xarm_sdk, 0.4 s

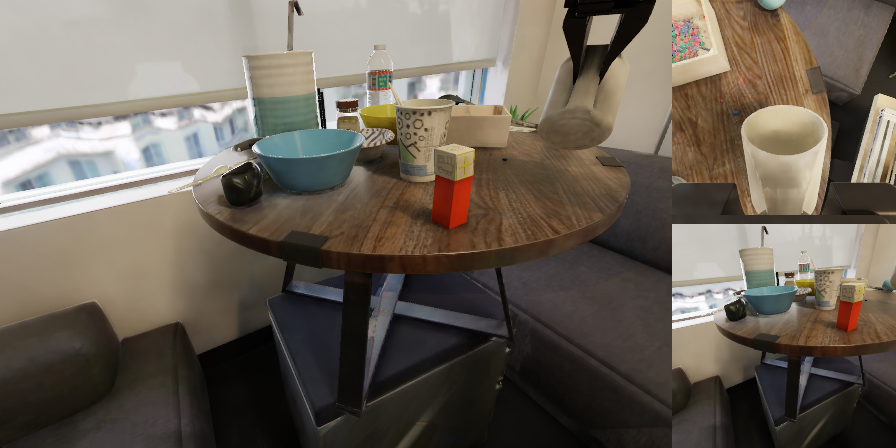R 381 16 149, 17 -46 -87, -94 -33 -2, 18. Camera 207 493 189, 74 -48 -47, -57 -82 -6
arm.set_servo_cartesian([380.9, 15.6, 149.1, -178.9, -29.4, -71.4])
arm.set_gripper_position(203)

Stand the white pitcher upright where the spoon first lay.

arm.set_servo_cartesian([376.3, -3.5, 144.8, -175.1, -53.5, -65.1])
arm.set_gripper_position(0)
